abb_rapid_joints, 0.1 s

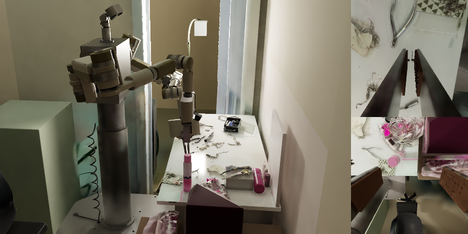R joints 11 35 -113 -81 -95 -121, 423 -359 293, 1 0 -100, 0 -100 0, 83. L joints 25 92 -87 -57 75 1, 401 -80 84, 14 -25 -96, -99 0 -15, 9. Camera 523 -1775 890, -10 93 -34, 99 11 0
T_ROB_R: MoveAbsJ [10.6,35.2,-112.9,-81.3,-95.2,-121.3], vmax, fine, tool0;
T_ROB_R: g_MoveTo 83.2;
T_ROB_L: MoveAbsJ [25.3,91.9,-86.5,-56.7,74.9,1.4], vmax, fine, tool0;
T_ROB_L: g_MoveTo 8.6;

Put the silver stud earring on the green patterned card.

T_ROB_R: g_MoveTo 83.8;
T_ROB_L: MoveAbsJ [29.4,97.9,-84.9,-50.0,74.7,-6.4], vmax, fine, tool0;
T_ROB_L: g_MoveTo 6.3;
